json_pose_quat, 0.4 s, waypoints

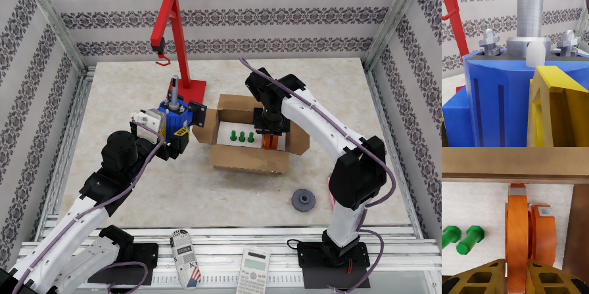R 329 -127 164, 20 -3 -98, -12 -99 0, 14. L 284 150 279, 86 -47 -20, -48 -88 0, 86. Camera -169 3 956, 49 2 -87, 0 -100 -2
{"right": {"position": [0.329, -0.127, 0.164], "rotation": [0.008, 0.993, -0.058, 0.100], "gripper": 0.014}, "left": {"position": [0.284, 0.150, 0.279], "rotation": [0.155, 0.751, -0.190, 0.613], "gripper": 0.086}}

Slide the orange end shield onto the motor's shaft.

{"right": {"position": [0.307, -0.127, 0.248], "rotation": [0.013, 0.959, -0.060, 0.278], "gripper": 0.000}, "left": {"position": [0.284, 0.150, 0.284], "rotation": [0.160, 0.745, -0.189, 0.620], "gripper": 0.046}}
